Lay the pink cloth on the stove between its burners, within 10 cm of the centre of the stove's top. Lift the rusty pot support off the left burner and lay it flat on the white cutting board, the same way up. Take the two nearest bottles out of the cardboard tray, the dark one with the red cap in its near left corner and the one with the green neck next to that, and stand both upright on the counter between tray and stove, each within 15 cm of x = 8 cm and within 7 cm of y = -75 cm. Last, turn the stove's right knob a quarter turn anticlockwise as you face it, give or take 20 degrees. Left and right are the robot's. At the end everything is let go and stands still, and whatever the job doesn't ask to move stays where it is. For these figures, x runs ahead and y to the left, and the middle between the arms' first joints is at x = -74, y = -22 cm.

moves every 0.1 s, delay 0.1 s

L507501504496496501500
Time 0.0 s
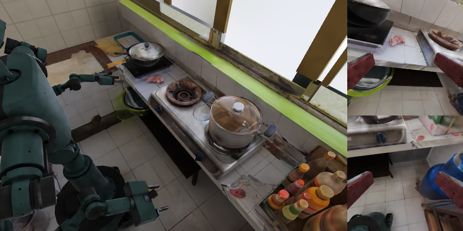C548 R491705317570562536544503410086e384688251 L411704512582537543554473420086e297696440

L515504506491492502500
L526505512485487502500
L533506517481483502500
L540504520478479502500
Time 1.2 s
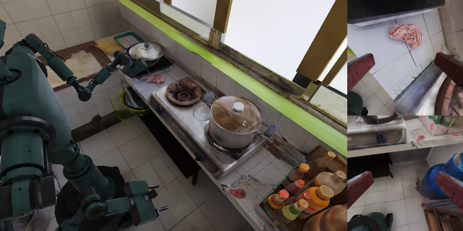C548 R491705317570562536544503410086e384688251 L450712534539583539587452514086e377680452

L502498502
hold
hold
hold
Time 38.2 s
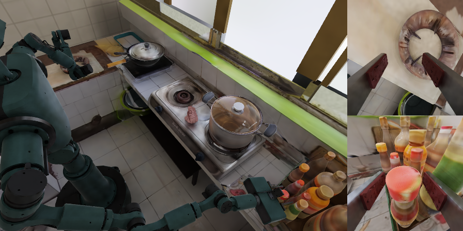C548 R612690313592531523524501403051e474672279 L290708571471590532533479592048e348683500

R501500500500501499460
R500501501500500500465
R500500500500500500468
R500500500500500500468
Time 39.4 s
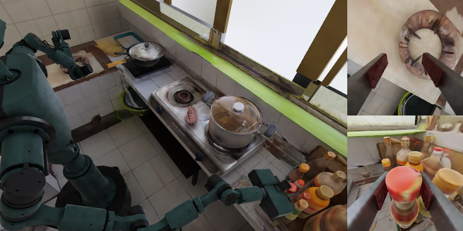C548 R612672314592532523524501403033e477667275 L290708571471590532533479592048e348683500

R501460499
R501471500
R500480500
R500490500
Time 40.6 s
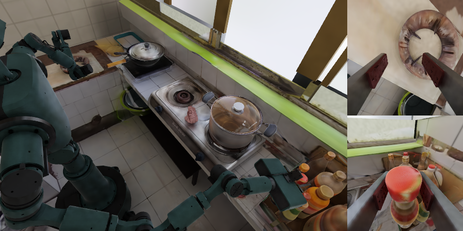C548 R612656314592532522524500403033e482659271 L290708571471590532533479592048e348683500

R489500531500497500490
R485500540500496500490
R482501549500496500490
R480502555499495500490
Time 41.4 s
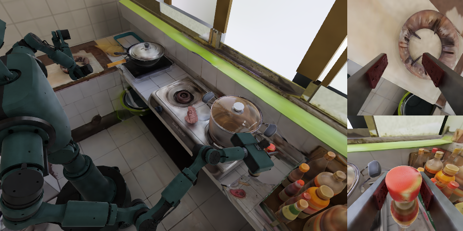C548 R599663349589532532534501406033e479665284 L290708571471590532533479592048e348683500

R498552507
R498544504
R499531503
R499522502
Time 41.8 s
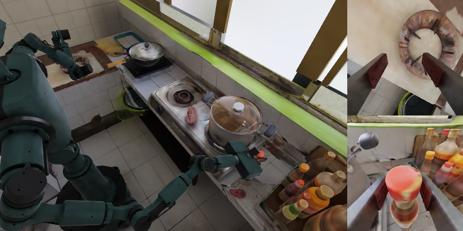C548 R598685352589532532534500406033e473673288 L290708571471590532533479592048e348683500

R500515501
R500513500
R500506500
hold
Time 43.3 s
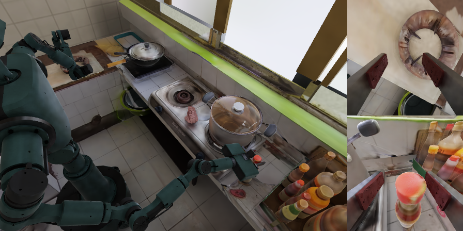C548 R596687352589531533534500406056e471675287 L290708571471590532533479592048e348683500

R465488478
R481486463500503499500
R499487449501506498500
R511487444501507498500
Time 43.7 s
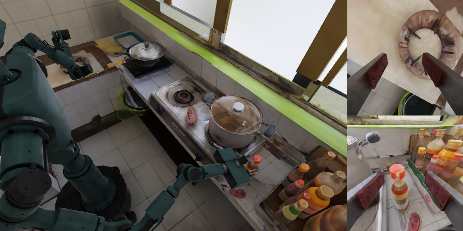C548 R586682340591530530532500405056e465679274 L290708571471590532533479592048e348683500

R517488443500506499500
R519488442500507499500
R520487443500507498500
R517489450500506498500
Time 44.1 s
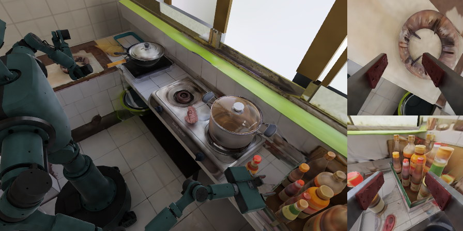C548 R594677312594528520520500402056e465677262 L290708571471590532533479592048e348683500

R515490457501505499500
R511493469501503499500
R507495479500503499500
R503498490
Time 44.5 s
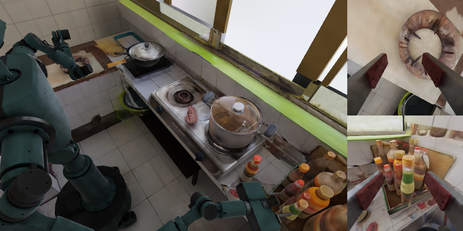C548 R599673298596526514514500401056e465674258 L290708571471590532533479592048e348683500

hold
hold
hold
R508502501
R515504502
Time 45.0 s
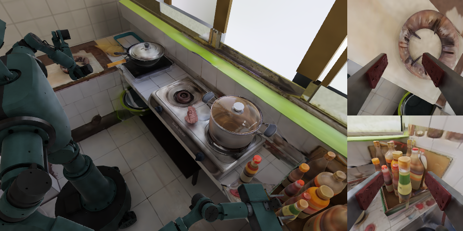C548 R600673297596526513514501401056e466674258 L290708571471590532533479592048e348683500

R522505504
R528507505
R528506505
R526505505
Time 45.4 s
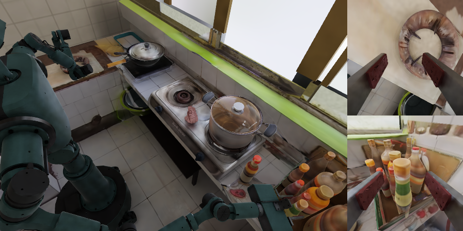C548 R610676298596526513513501401056e472671265 L290708571471590532533479592048e348683500

R519504504
R514503503
R508501502
R502499501
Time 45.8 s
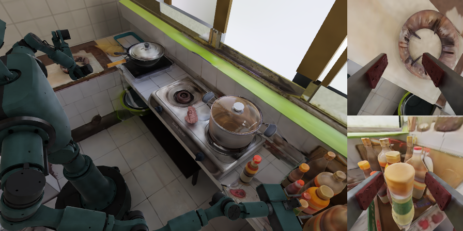C548 R618678299596526513513501401056e477667272 L290708571471590532533479592048e348683500

hold
hold
hold
R501501500500499500460
R501501500500499500460
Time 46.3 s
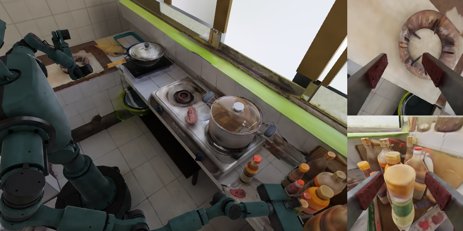C548 R618678300596526514514501401049e478666273 L290708571471590532533479592048e348683500

R500500501500500501460
R500500500500500500472
R501500500500500500472
R500500500499500500472
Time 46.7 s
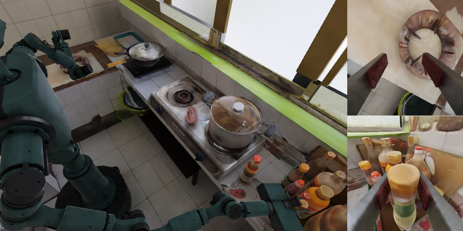C548 R618678300595526514514501401029e478666273 L290708571471590532533479592048e348683500

hold
hold
R501491500
R500482500
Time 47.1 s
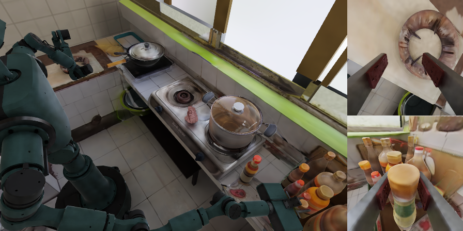C548 R618678300595527513514500401029e478665272 L290708571471590532533479592048e348683500

R500470500
R500461500
R501454500
R501451500
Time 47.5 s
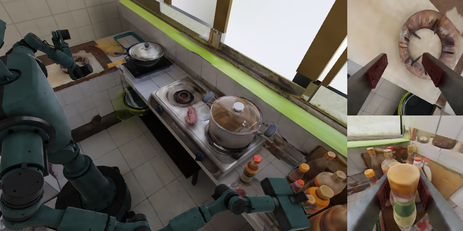C548 R618663300595528513514499401029e481660269 L290708571471590532533479592048e348683500

R500455500
R500460500
R500470500
R500478500
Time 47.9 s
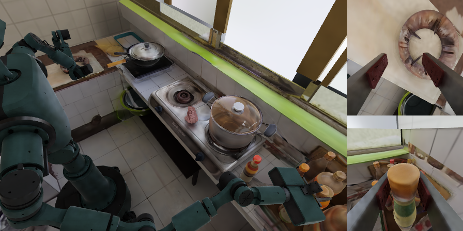C548 R619648300595527514514500401029e484654268 L290708571471590532533479592048e348683500

R500490499
R500497499
R500499500
hold
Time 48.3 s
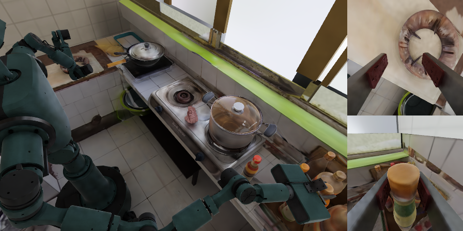C548 R619644300595527513514500401030e485652268 L290708571471590532533479592048e348683500

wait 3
R494499508501499500490
R488499516501498500490
R480500526500497500490
R474501534500496500490
R468501543500495500490
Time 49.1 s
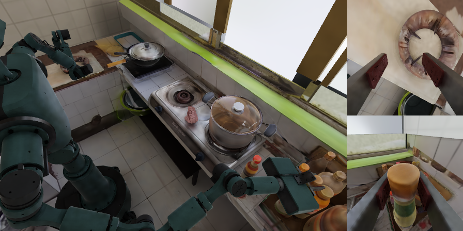C548 R612643308595527517517500402030e483655268 L290708571471590532533479592048e348683500

R464501546500494501490
R466512544500494501490
R469525542500495500490e486527513
R480543528e481531512
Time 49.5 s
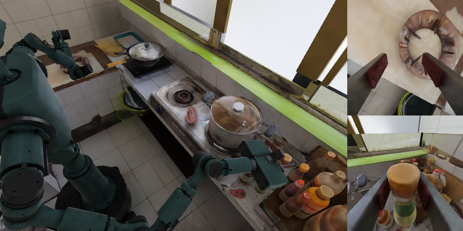C548 R596648330593527525526500404030e478664270 L290708571471590532533479592048e348683500

R491555515
R496553506
R498545503
R499533502
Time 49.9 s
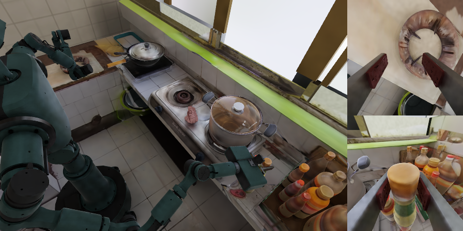C548 R593669334593527526527501404030e471674273 L290708571471590532533479592048e348683500

R499524502
R500516501
R500513500
R500506500
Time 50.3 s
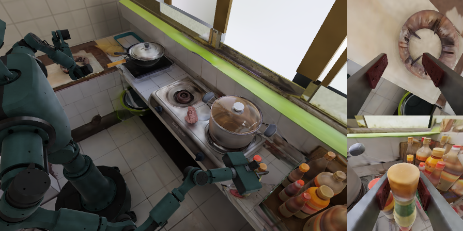C548 R593677334593527526527501404030e468677274 L290708571471590532533479592048e348683500

hold
hold
hold
R500500500500499500527
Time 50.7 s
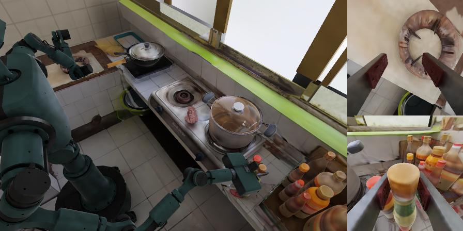C548 R593678334593527526527501404030e468677274 L290708571471590532533479592048e348683500

R500501500500499500528
R500501500500500500520
hold
hold
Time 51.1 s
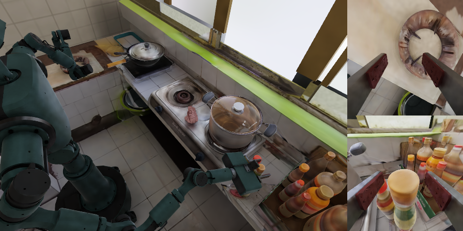C548 R593677335593526527528501404056e468678274 L290708571471590532533479592048e348683500

hold
R490498497
R480495494
R467494493503501501500
R457494491506502503500
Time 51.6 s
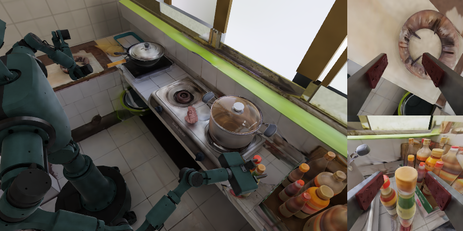C548 R587675333593526527528502404056e464680271 L290708571471590532533479592048e348683500

R452506499519505510500
R448517507532509517500
R450524513538511520500
R453526517541511521500
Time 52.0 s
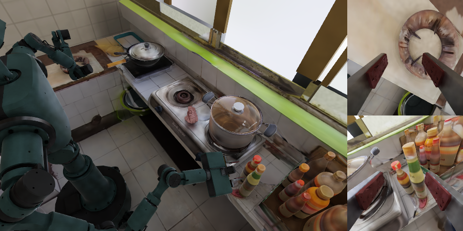C548 R566678333590533528514540410056e451689272 L290708571471590532533479592048e348683500

R455527520541511521500
R458528518540513521500e449520544
R461528520540514522500e449514549
R464528521540514522500
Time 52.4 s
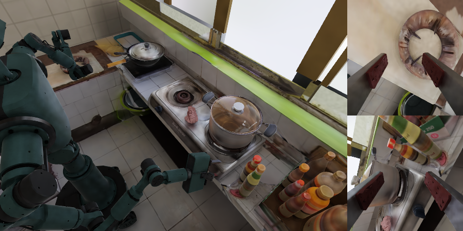C548 R547689341584541535478585452056e431698288 L290708571471590532533479592048e348683500

R468527522540515522500
R471527522539516523500
R474527523538517523500
R476527524538518523500
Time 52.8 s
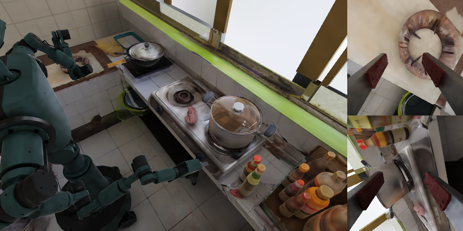C548 R533702350577546543441577524056e410697309 L290708571471590532533479592048e348683500

R478527525538518523500
R479527526537517523500
R482524523532515521500
R486520520528513518500
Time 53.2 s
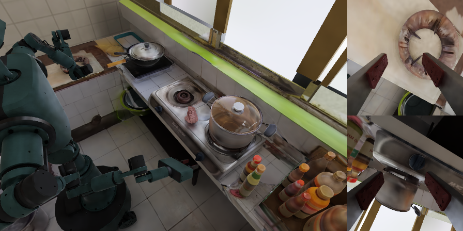C548 R525713359574548548434533567056e399692323 L290708571471590532533479592048e348683500

R490514514520510513500
R493510509513507509500
R497504505507503504500
hold
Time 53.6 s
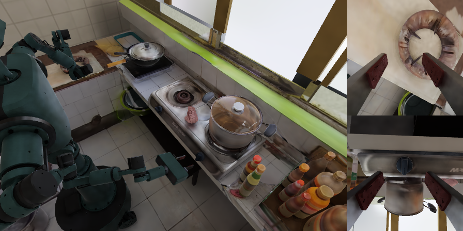C548 R521719365572547552441500581056e395688330 L290708571471590532533479592048e348683500

hold
hold
hold
R509503505500500500484
R518507509500500501484
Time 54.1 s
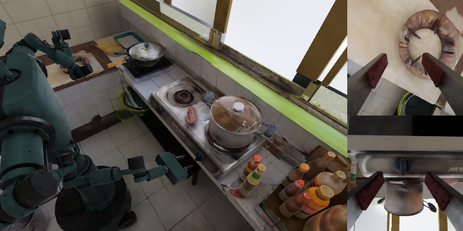C548 R521719365572547552441500581052e396688330 L290708571471590532533479592048e348683500

R523509512500501501494
R526511515
R521510514
R515508510
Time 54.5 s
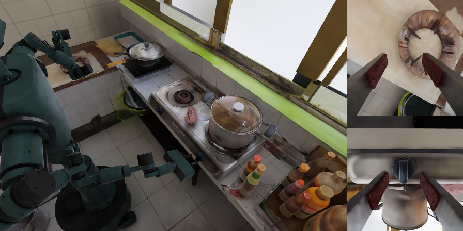C548 R531724371572547551442500581042e405688331 L290708571471590532533479592048e348683500

R508504505
R502501501
hold
hold
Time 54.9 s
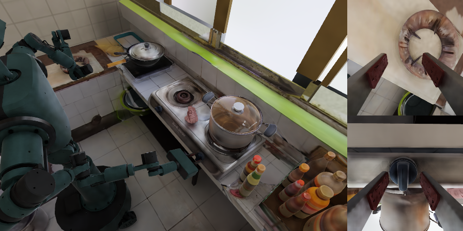C548 R533725373572547551442500581042e408688332 L290708571471590532533479592048e348683500

hold
R501500499500500500465
R502500498500500500465
R501500499500500500481
hold
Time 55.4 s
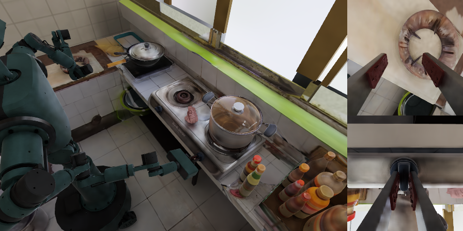C548 R534725373571547552442499581012e408689331 L290708571471590532533479592048e348683500

hold
hold
R501500500496497497490
R501500500492495494490
R501500499487492490490
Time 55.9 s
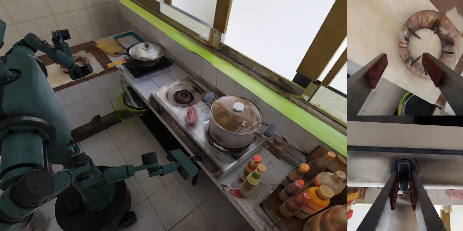C548 R534725373572547552439507579012e409690329 L290708571471590532533479592048e348683500

R501500499483488487490
R500500499480486485490
R500500499477486484490
R501500500477485483490
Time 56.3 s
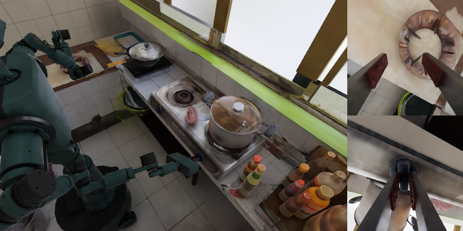C548 R534725373571547552431538561012e409693323 L290708571471590532533479592048e348683500

R501500499477484483490
R501501498476485483490
R501500499476485483490
R500500500477485483490
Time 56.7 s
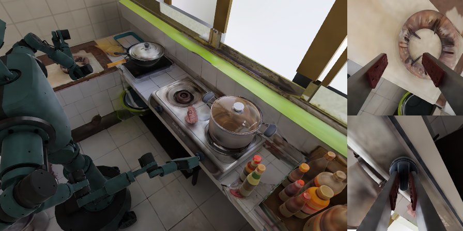C548 R534725373571547552435572524012e412696314 L290708571471590532533479592048e348683500

R500500499477485483490
R501500499480487485490
R501500499483489488490
R501500500487492491490
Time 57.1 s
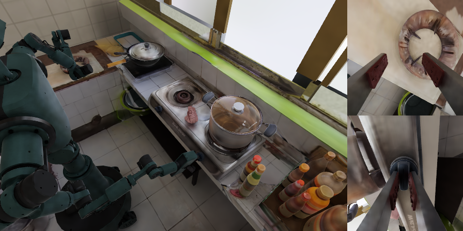C548 R534725373571547552453587486012e415699305 L290708571471590532533479592048e348683500

R501500500491494494490
R500500500496497497490
hold
hold
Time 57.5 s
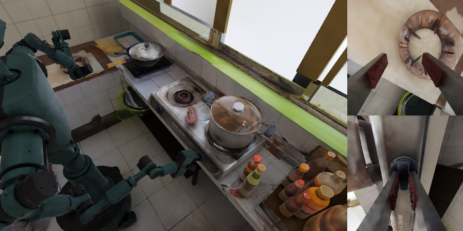C548 R534725373571547552462588473012e417699302 L290708571471590532533479592048e348683500

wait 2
R500500500500500500523
R500500499500500500523
R500500499500500500513
hold
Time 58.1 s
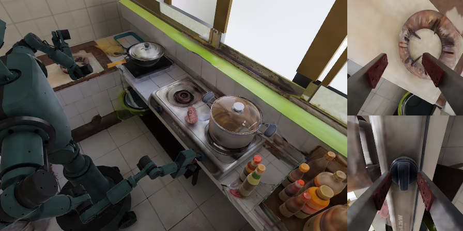C548 R534725373571547552462588473034e417699301 L290708571471590532533479592048e348683500

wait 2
R494496496
R489493492
R482488488
R476487484
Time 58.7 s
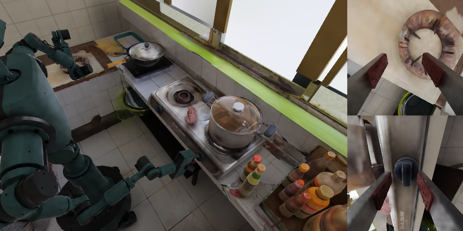C548 R530721369572546552462589474034e413700299 L290708571471590532533479592048e348683500

R476486483
R477486484
R483490488
R488493491
